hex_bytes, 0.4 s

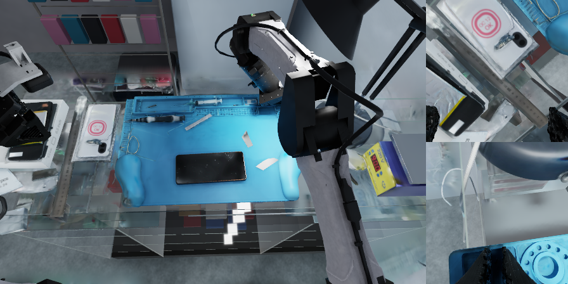R 205 545 425, 63 78 -5, -8 0 -100, 11. L -334 405 264, 18 96 19, 73 0 -68, 86. Camera 561, 1 87 48, 100 -2 0

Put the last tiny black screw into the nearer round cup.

7F87F880A7FC8047FAFF380080080080080080015D
